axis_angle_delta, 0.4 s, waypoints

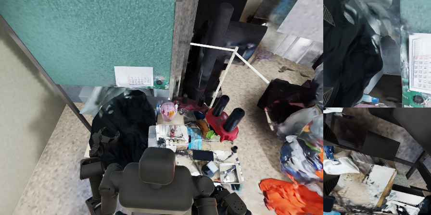R 86 -274 44, 45 35 -82, 78 29 56, 50. L 373 343 188, 94 -24 -26, -25 -97 0, 94. Camera -129 -23 1232, 56 2 -83, 6 -100 1

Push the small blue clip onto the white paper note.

right position: -2.1 -1.8 -0.7; rotation: 0.16 -0.94 -0.31 19.4; gripper: 4.9
